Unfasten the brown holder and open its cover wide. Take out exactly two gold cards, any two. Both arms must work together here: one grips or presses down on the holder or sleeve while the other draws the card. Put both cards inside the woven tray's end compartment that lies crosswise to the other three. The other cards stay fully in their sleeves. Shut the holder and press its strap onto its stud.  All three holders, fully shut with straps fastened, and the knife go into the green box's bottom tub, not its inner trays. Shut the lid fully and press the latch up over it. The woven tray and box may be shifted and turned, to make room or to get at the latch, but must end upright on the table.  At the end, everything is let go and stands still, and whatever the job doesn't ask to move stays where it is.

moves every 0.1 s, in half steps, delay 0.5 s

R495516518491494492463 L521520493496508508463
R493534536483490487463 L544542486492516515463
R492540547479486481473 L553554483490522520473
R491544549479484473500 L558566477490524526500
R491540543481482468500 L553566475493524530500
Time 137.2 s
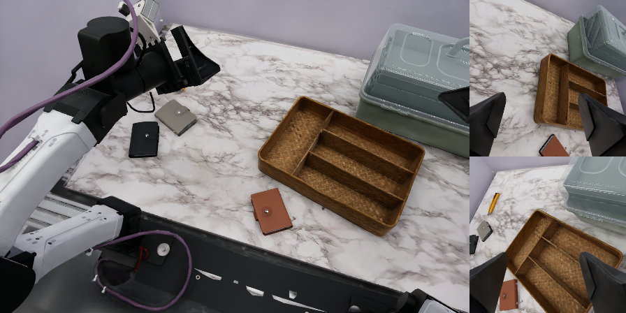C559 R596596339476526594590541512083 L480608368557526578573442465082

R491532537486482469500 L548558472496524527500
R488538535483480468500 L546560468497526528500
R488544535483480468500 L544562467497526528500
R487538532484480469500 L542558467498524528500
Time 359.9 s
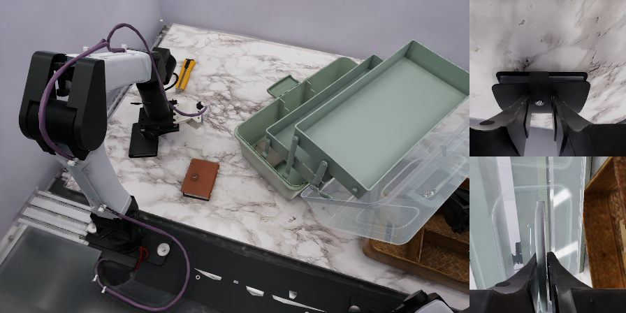C559 R606638319482517597513598485007 L443672371500600500510500400020

L509412508500492500490
L518378509501482497490
L535382505504462492490
L549396495505446490490
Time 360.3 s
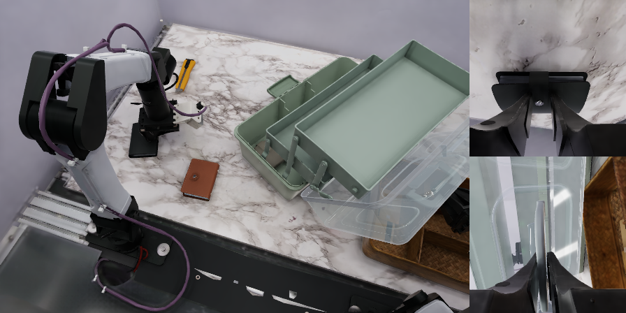C559 R606638319482517597513598485007 L443672371500600500510500400019

L561416487504436486490
L565424485503430484490
L565424494507424483490
L565424498510422484490
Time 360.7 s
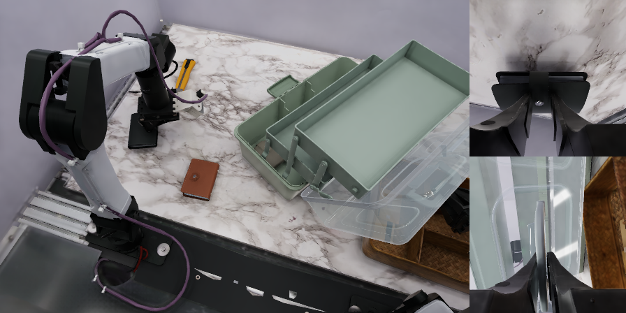C559 R606638319482517597513598485007 L444660376501600503515503401019

L567428499508422485490
L568432501507422483490
L566436502507422483490
L564446502507420483490
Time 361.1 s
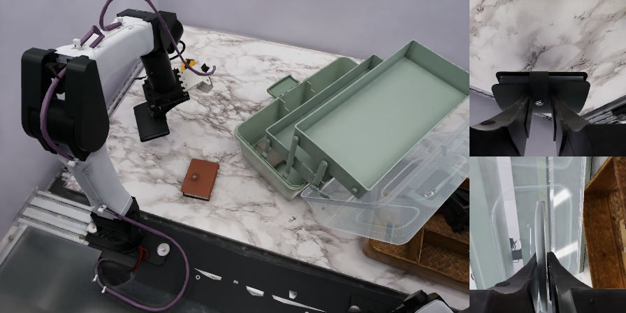C559 R606638319482517597513598485007 L452652376505600506538504408019

L564452504505420484490
L564454509508420485490
L563456513508420487490
L559458514511420488490
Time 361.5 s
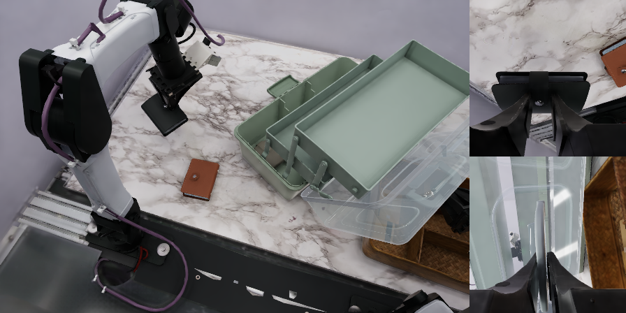C559 R606638319482517597513598485007 L462642377509598515570505429019

L559460514511420488490
L558462517513418487490
L559464519513418487490
L557466521515418487490
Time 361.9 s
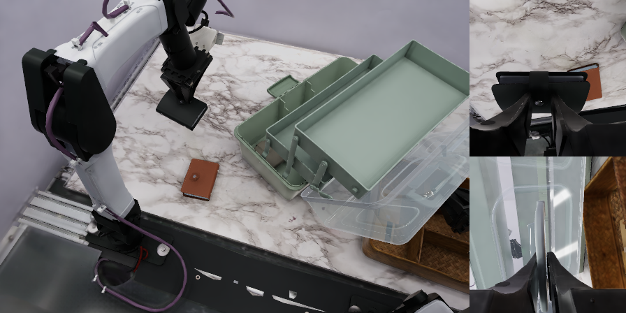C559 R606638319482517597513598485007 L472637378511597521590499456019

L555466522515418487490
L554466523515418489490
L554464525517416488490
L554464525517416488490
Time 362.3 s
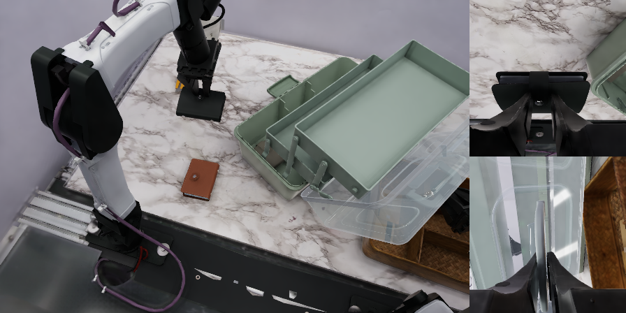C559 R606638319482517597513598485007 L481633378509596527599494488019

L553466521517416488490
L551466521515416489490
L551492500513432500490
L548520480507446510490
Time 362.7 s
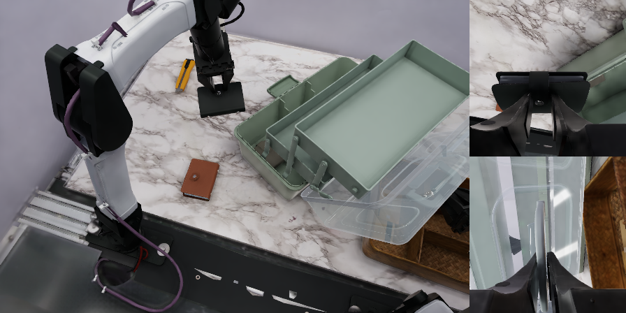C559 R606638319482517597513598485007 L490631380505595532598489517019

L541546457501464523490
L538554450498474526490
L533548453501482523490
L530538457504484520490
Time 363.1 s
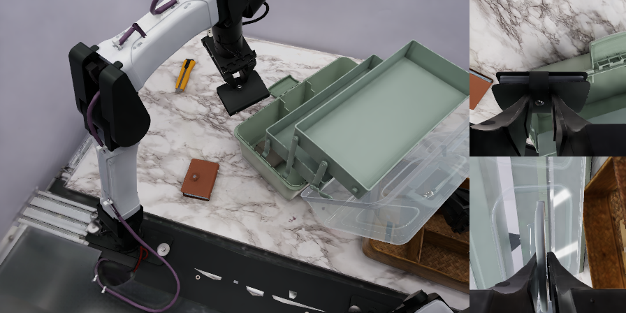C559 R606638319482517597513598485007 L500629381498593537586482549019

L526528462504488511490
L521530466502490508490
L512536477493492504490
L503544484485494501490
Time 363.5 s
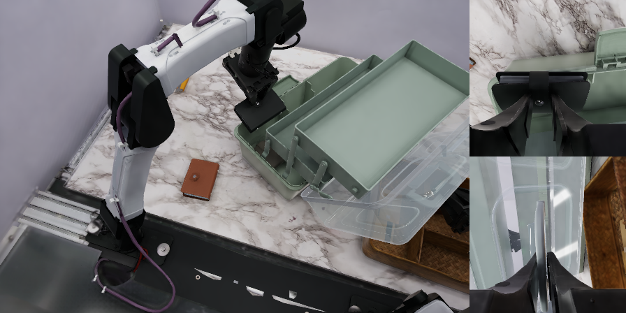C559 R606638319482517597513598485007 L511640372484594531579493561019

L507546489477496495490
L508548487474496492490
L510544491475498489490
L507544489477500487490
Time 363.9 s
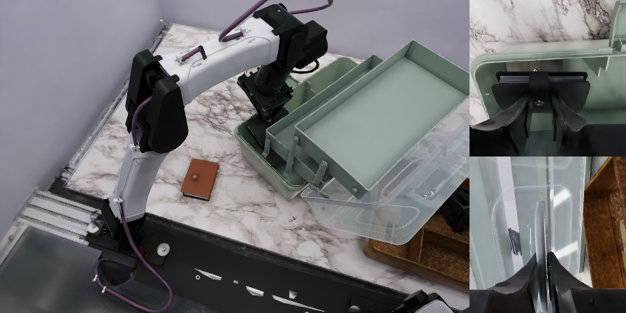C559 R606638319482517597513598485007 L516645366481594529578496563019

L511540488479502486490
L511536488481502485490
L514530491484502484490
L513532489485502486490
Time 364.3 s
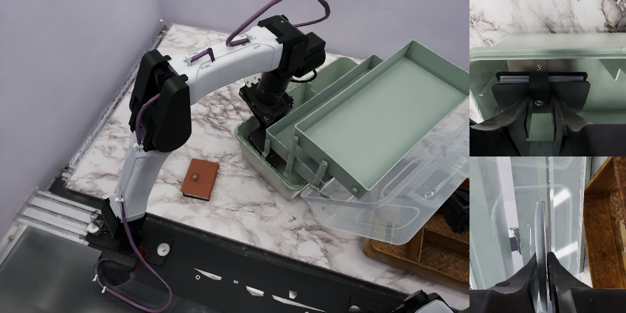C559 R606638319482517597513598485007 L518652364484597517576501565019

L508520493490502489490
L508506498494502494490
L503498503
L501494504
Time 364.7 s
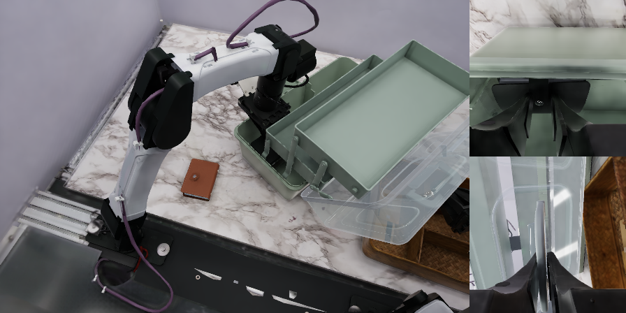C559 R606638319482517597513598485007 L519659362490599507576503565019

L499494504
L497494505
L497494505
L500494506
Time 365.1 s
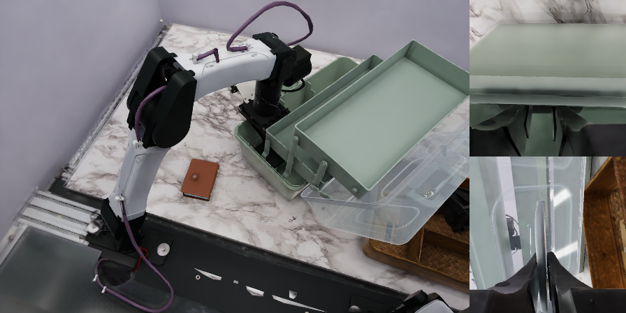C559 R606638319482517597513598485007 L520662360494600502576503565019

L502494506
L501496502
hold
L495500497
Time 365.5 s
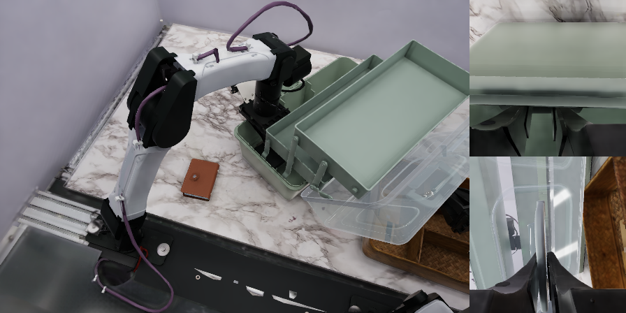C559 R606638319482517597513598485007 L520662361494600502577503564019

L497500497
hold
hold
hold
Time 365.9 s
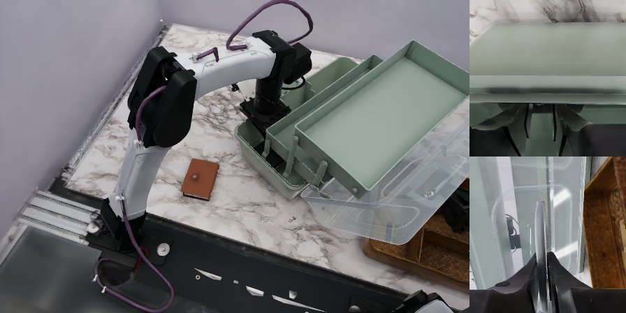C559 R606638319482517597513598485007 L520661362495600502577502564019

hold
hold
L499500498500500500527
L499500498500500500527
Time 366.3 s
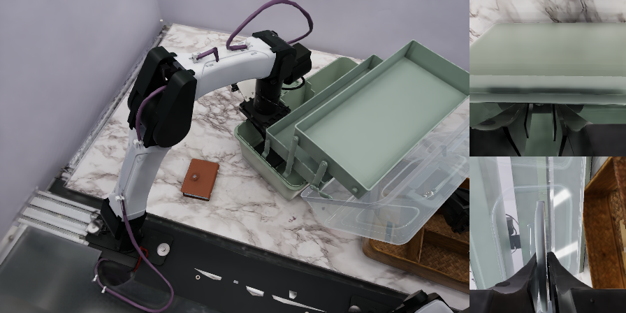C559 R606638319482517597513598485007 L520661361495600502577503564019

L499500498500500500523
hold
hold
hold
hold
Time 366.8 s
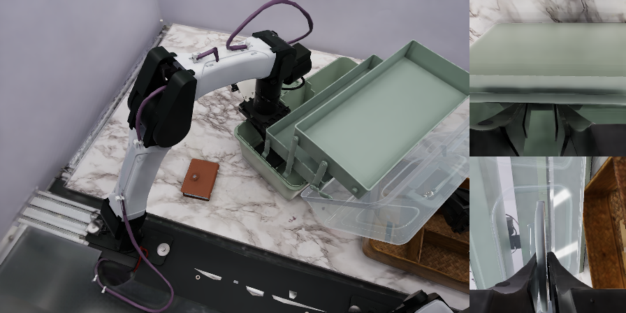C559 R606638319482517597513598485007 L520661361495600502577503564043

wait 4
L496474506
L491448511
L483418520503500497500
L477396533506500492500
L459390541509500489500
L448382546512502486500
L421394530512490484500
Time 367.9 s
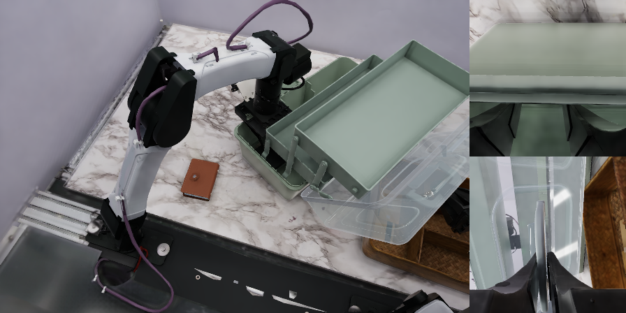C559 R606638319482517597513598485007 L520660361494600502577503564045

L401406511510480484500
L376452469501466491500
L368494442496456495500
L375536425492450496500
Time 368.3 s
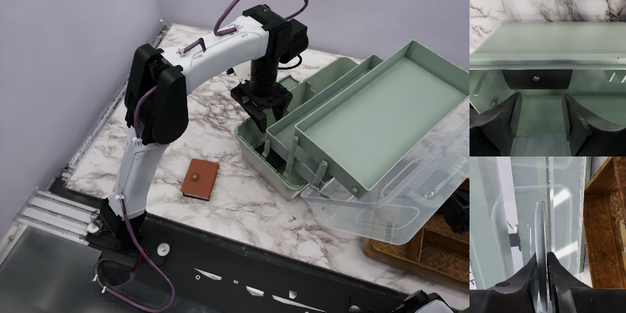C559 R606638319482517597513598485007 L516647368498600505575498566045

L390554426494446496500
L404564432498446494500
L411570434500446494500
L418578430500448494500
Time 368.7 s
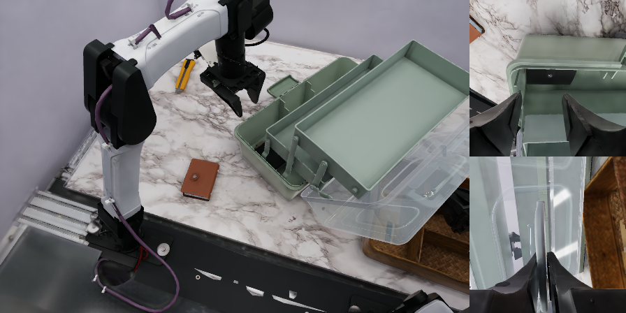C559 R606638319482517597513598485007 L500638367500600506567495574045

L422584428501448496500
L455558458503462495500
L484530490504476494500
L507506517506488494500
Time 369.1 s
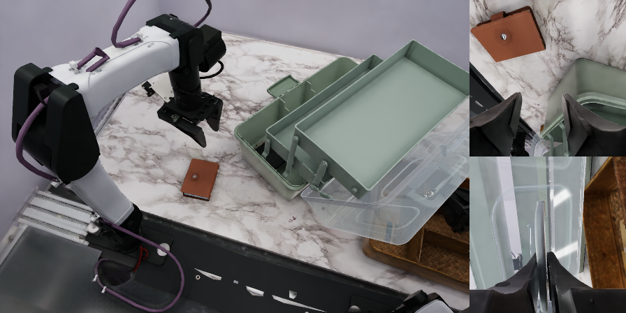C559 R606638319482517597513598485007 L476648349496600498545504589045

L512504519504492494500
L508504512503494497500
L505504509
L504504505
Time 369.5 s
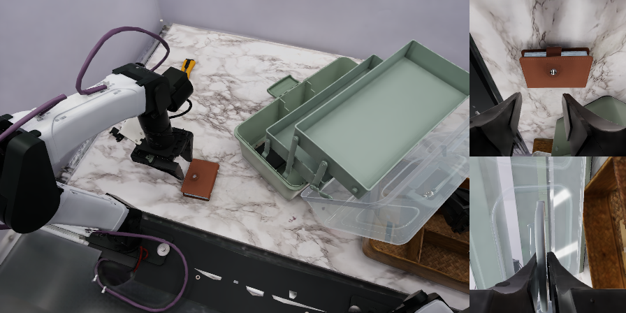C559 R606638319482517597513598485007 L465658337497600495528506596045

L501504502
L500504500
L499504498
L499504496
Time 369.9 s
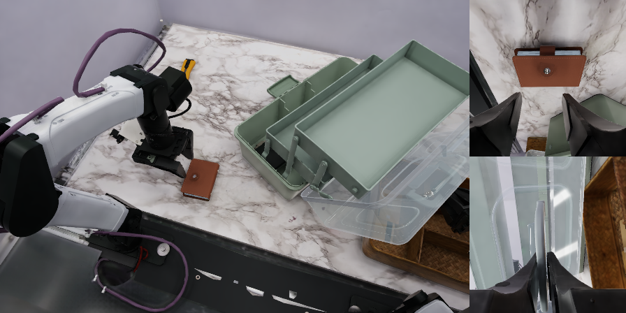C559 R606638319482517597513598485007 L466658339499600498525502597045

hold
hold
hold
hold
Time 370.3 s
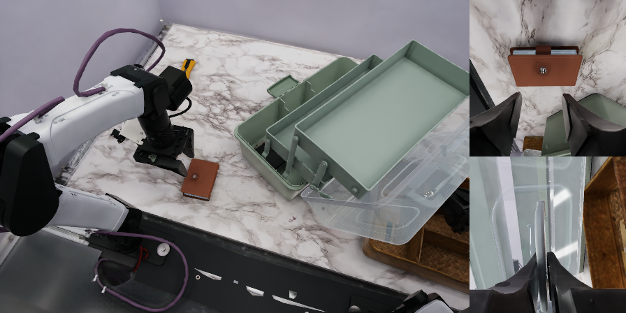C559 R606638319482517597513598485007 L467659340500600499523501597045

L502518499
L502536499
L504550501
L508548504
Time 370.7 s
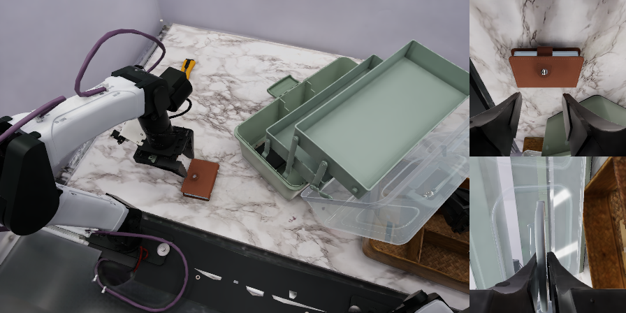C559 R606638319482517597513598485007 L467659339499600498523502597045

L510540511
L510530511
L510524511
L509520508
L508518506
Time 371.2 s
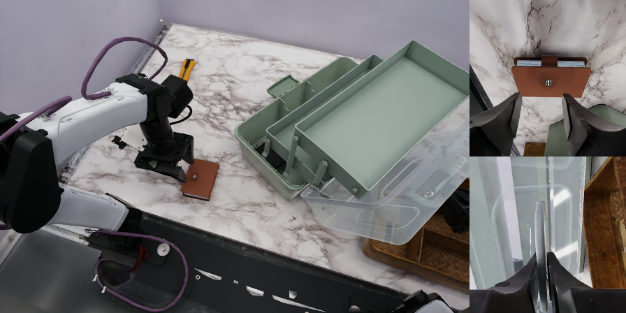C559 R606638319482517597513598485007 L466664338498600496523504597045

L506518504
L505520503
L505516503
L505510503
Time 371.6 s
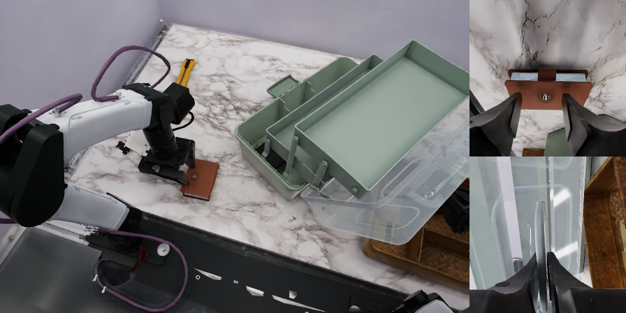C559 R606638319482517597513598485007 L466670339499600497522503597045

L505510503
L505510503
L505510503
L505510503
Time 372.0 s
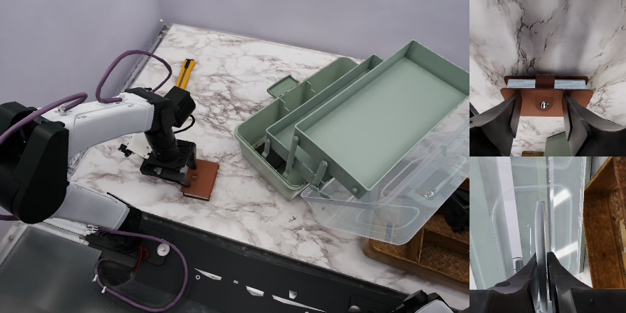C559 R606638319482517597513598485007 L467672339499600497522503597045

L505510503
L505510503
L505510503
L505508503502500499493
L505504503502500499493
L505504503500502500486
L501504497498502501486
L501504496498502501486
L500504494496502501486
L499504492496502501486
L500504494497502503486
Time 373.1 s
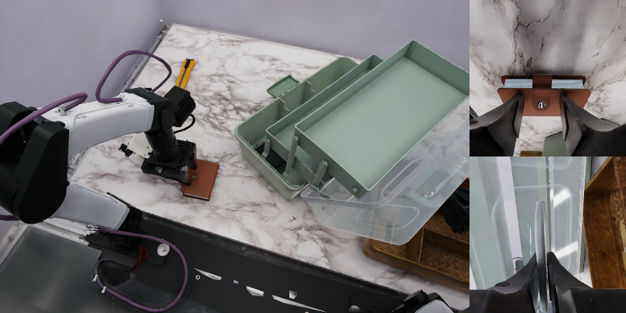C559 R606638319482517597513598485007 L467672340500600499521502598037

L498504494497502503488
L498504494499502503493
L498484492499502503493
L496462493499502503493
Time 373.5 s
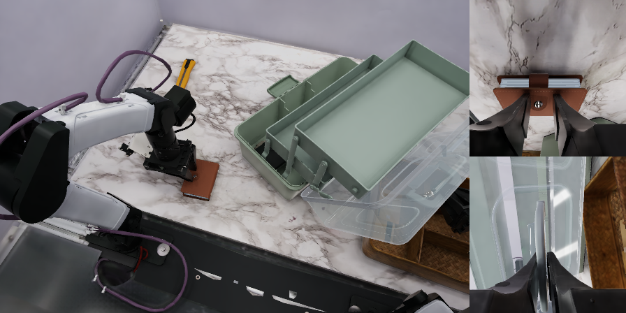C559 R606638319482517597513598485007 L467672340500600499521501598022

L496430493
L496398495
L501374502506502498490
L497368499506502498490
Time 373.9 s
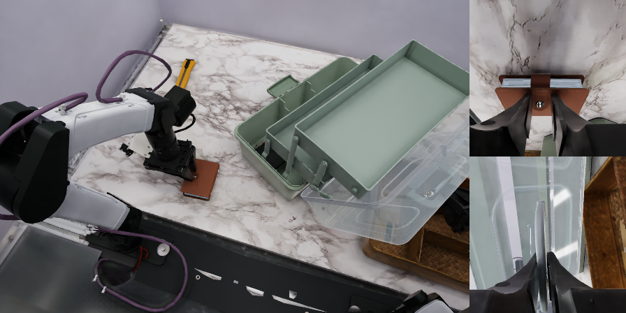C559 R606638319482517597513598485007 L467672340500600499521501598019

L493372490
L491374484498504501490
L496372489501506502490
L500372494503508501490
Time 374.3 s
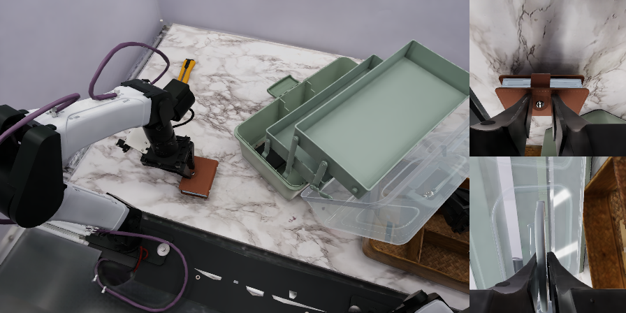C559 R606638319482517597513598485007 L468662341500600499521501598019

L516402516506516506490
L530434534508524512490
L540464546511530515490
L547472561516534516490
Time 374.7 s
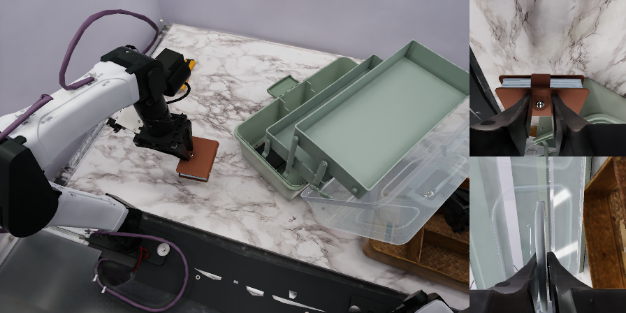C559 R606638319482517597513598485007 L468644342502600502521497598019

L548468571524534515490
L548464577528534514490
L551466578530534514490
L552468582530534514490
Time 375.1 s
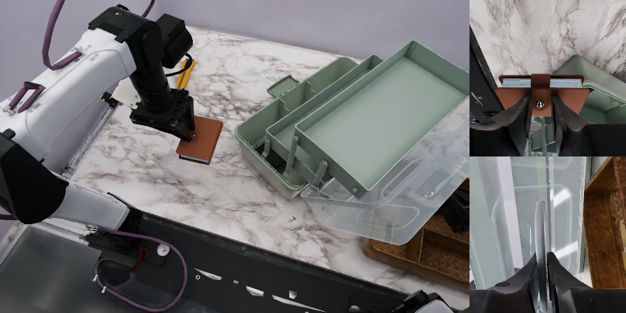C559 R606638319482517597513598485007 L473633346500600504528496596019

L552468584531534511490
L555470585531536511490
L556472587532536513490
L555470585532536513490
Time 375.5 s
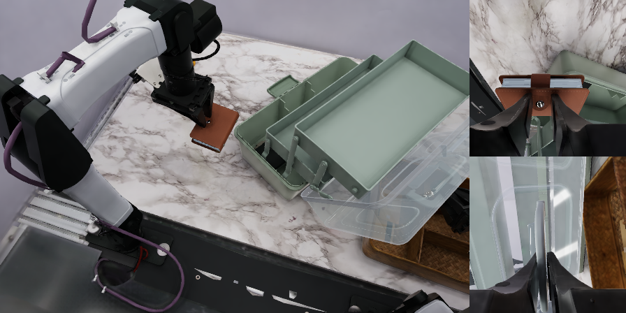C559 R606638319482517597513598485007 L481631356495599511542492590019

L559474586532536513490
L561476583532536515490
L557476578532534513490
L554496543524526515490
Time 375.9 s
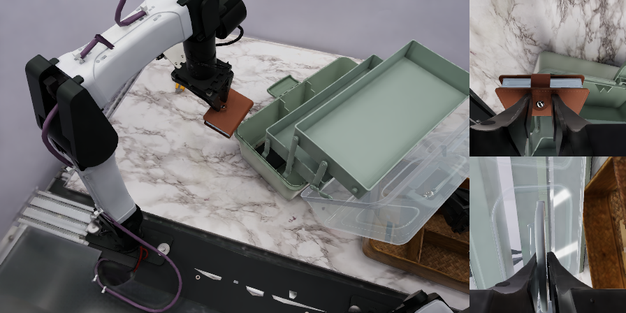C559 R606638319482517597513598485007 L489629366492598520555487582019

L547514510517518520490
L544526481509512522490
L545532471505508522490
L538532469504502518490
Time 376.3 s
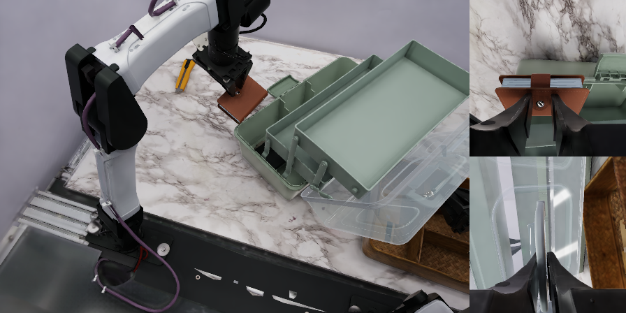C559 R606638319482517597513598485007 L499630377491595530568484571019

L534528470505498515490
L531520471506496513490
L530518469507496510490
L527522472501496504490
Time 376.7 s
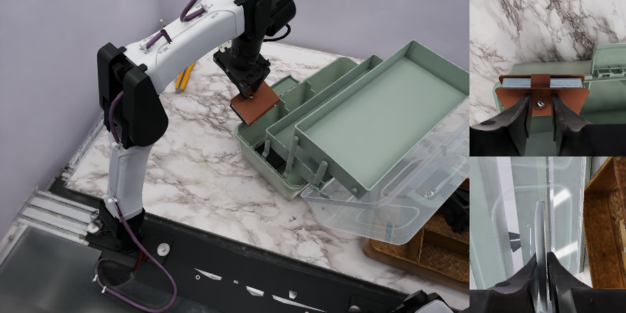C559 R606638319482517597513598485007 L507636375485593532576490564019

L522522478496496499490
L515528482483498493490
L515536482472500490490
L512532486474500490490
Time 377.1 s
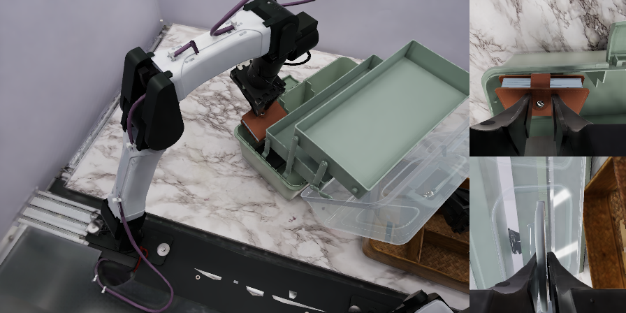C559 R606638319482517597513598485007 L514643369480593530577496564020

L513528489477500487490
L513520487481504485490
L515516487481506485490
L514506491486506488490
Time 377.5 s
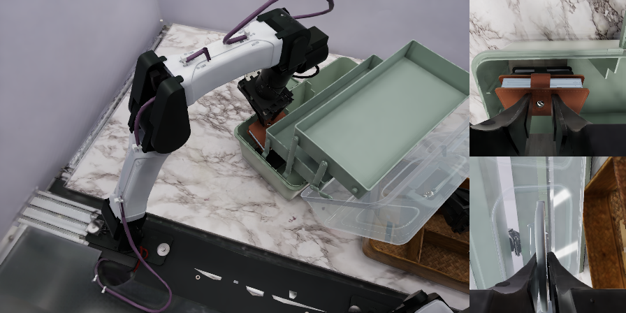C559 R606638319482517597513598485007 L516646365480595526576499565019

L513504494489504487490
L513508494489504487490
L512512492487504487490
L512506492489504485490
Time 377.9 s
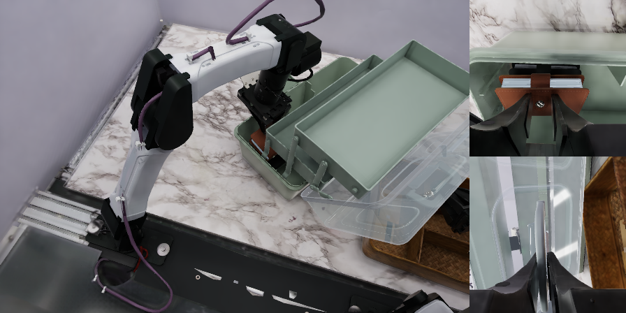C559 R606638319482517597513598485007 L517652363485598511575504566020

L511500496492504488490
L508496498495506491490
L508488499499506492490
L507488502500506494490
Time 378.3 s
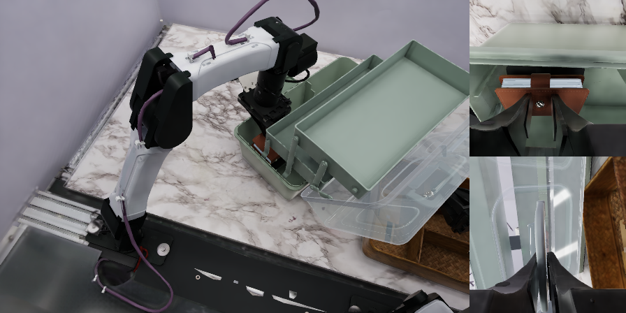C559 R606638319482517597513598485007 L518655362489599505575505566020

L505488503503504495490
L503490501
L503490503
L501490502
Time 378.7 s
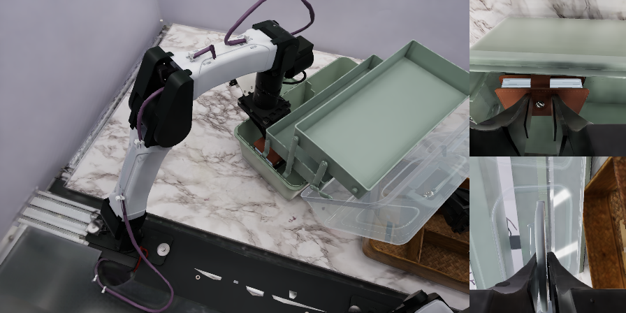C559 R606638319482517597513598485007 L519656361492600501575505566020

L501490502
L501490502
L500490500
L500490500
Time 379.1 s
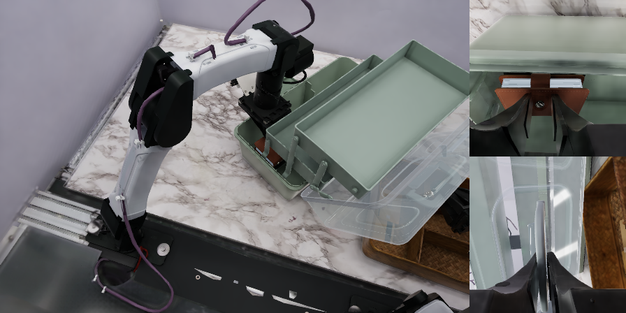C559 R606638319482517597513598485007 L520656361493600501576504565020

L500490500
L500490500
L500492500
L500494500
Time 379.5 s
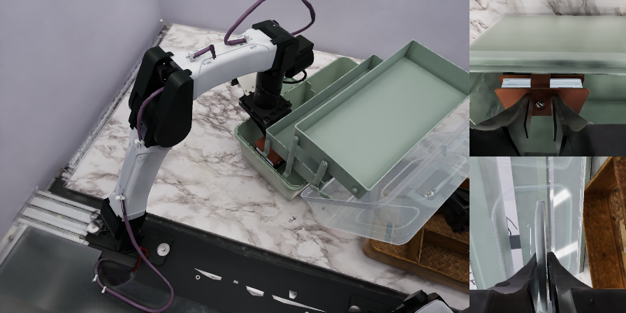C559 R606638319482517597513598485007 L520656361494600502576504564020

hold
hold
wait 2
L500502500498500501540
L500502500498500501540
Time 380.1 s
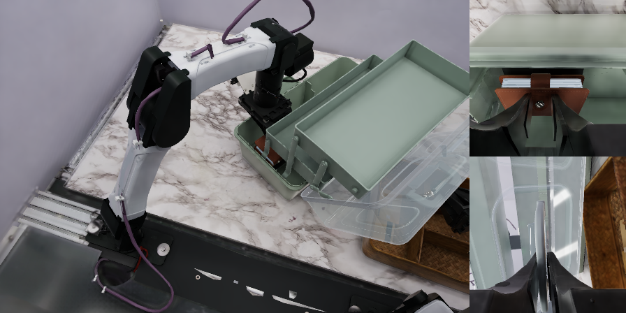C559 R606638319482517597513598485007 L520654361495600502577502564020

L500502500498500501534
hold
hold
hold
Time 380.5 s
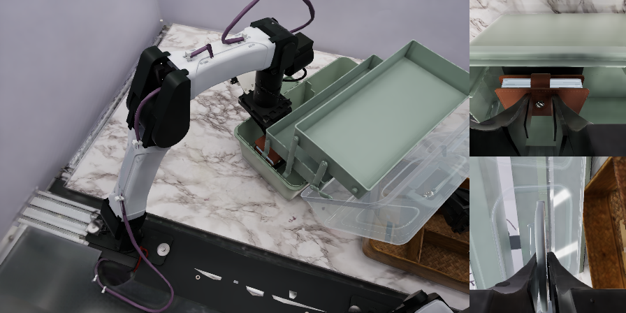C559 R606638319482517597513598485007 L520654361495600502577502564025

hold
hold
hold
hold
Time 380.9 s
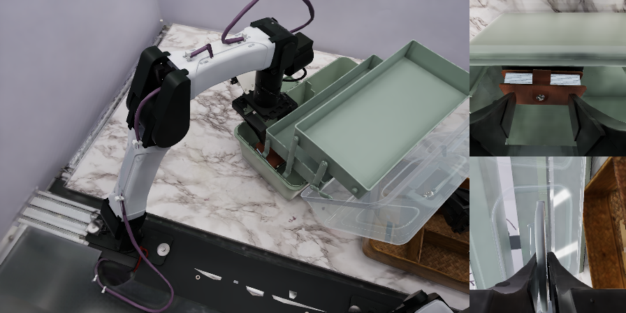C559 R606638319482517597513598485007 L520654361495600502576502565059

hold
L492478513
L482454523502500499500
L466426538506500494500
L449418544508500491500
L437426558511508490500
L435422572517516486500
L438454596524532488500
L440490612527544491500
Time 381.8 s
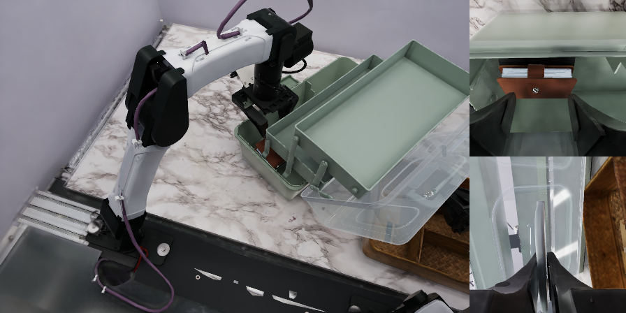C559 R606638319482517597513598485007 L520647365499600506576497565059

L439528623528554497500
L441546635532558500500
L436564639531560505500
L431578638529560512500
